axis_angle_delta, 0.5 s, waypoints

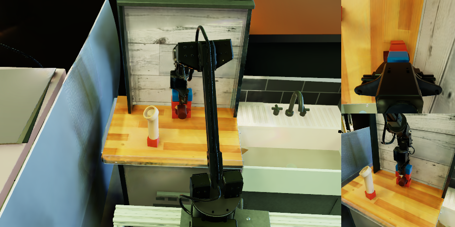R 407 81 78, 11 2 -99, 99 11 12, 30. Camera -416 59 723, 76 5 -65, 7 -100 0

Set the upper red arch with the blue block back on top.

position: 0.0 -0.2 -1.7; rotation: -0.38 0.16 -0.91 0.6; gripper: 4.7
